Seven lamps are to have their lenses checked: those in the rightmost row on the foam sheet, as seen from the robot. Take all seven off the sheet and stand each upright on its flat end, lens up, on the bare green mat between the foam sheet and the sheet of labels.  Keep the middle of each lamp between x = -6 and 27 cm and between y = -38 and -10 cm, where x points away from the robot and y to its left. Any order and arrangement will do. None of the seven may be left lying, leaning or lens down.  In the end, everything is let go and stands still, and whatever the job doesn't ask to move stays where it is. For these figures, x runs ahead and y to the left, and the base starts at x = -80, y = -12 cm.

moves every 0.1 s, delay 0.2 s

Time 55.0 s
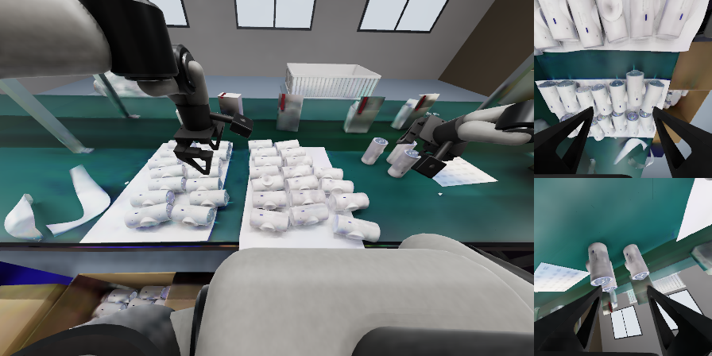C546 R605565345508580559417472548065e619557240 L465561324499600503498503400089e421497247

R484498513494506506495
R485497515494506505500
R480502520491510511500
R485501515494506506500
R485499516495506506500
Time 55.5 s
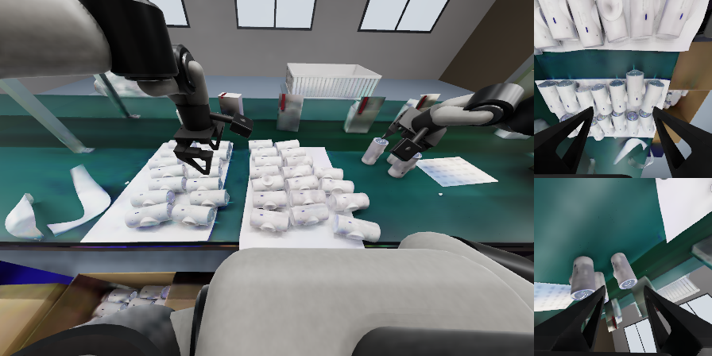C546 R596566354502588547430468564057e621547248 L465561324499600503498503400089e421497247

R481503522492510511500
R486501517494506506500
R484499517495506506500
R480504523492510511500
R487503517494506506500
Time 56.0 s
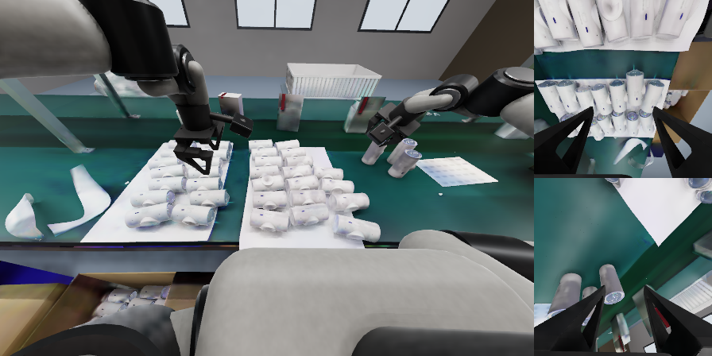C546 R589567361494592539442465574057e620535258 L465561324499600503498503400089e421497247

R487502516495506506500
R483505520492510511500
R483509523490511511500
R482512521490510511500
R485515518489511512500
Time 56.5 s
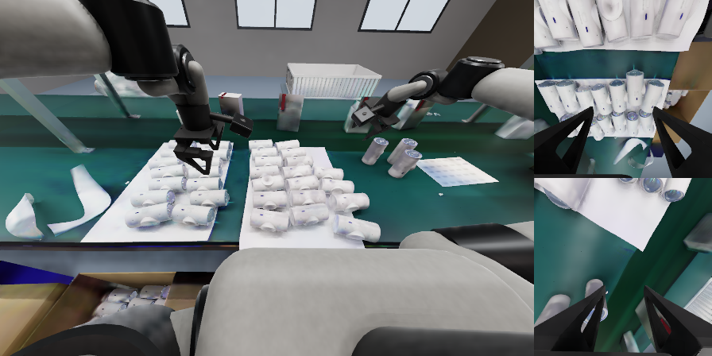C546 R580568372482594529460467585057e614523270 L465561324499600503498503400089e421497247

R487514517489512512500
R488513515489512512500
R490513512489510511500
R495511506492506507500
R497511503492506506500
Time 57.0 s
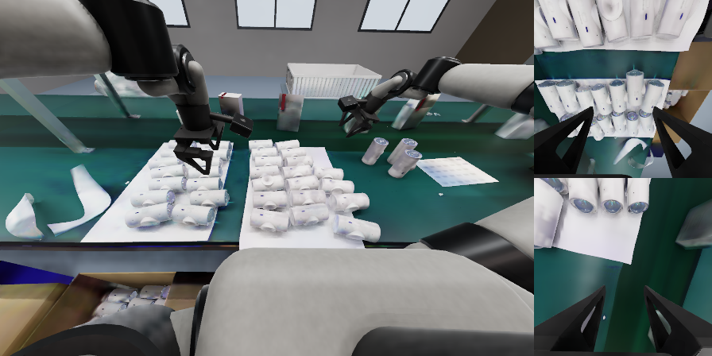C546 R573572381465592519485475596057e606520282 L465561324499600503498503400089e421497247

R495509504492508508500
R496509504492508508500
R497509501492506507500
R498508501492506507500e493498507
R498508501493507507500e493497507
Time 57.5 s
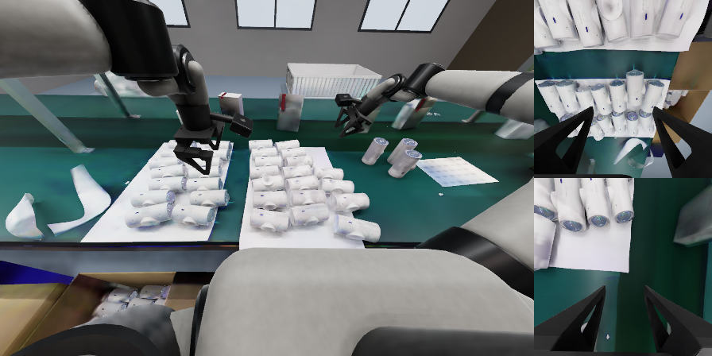C546 R570574384455588513498484599057e602522287 L465561324499600503498503400089e421497247

R498504501495505505500
R496500502494507508500
R498503502491510511500
R499506499493506507500
R499507497496501502500
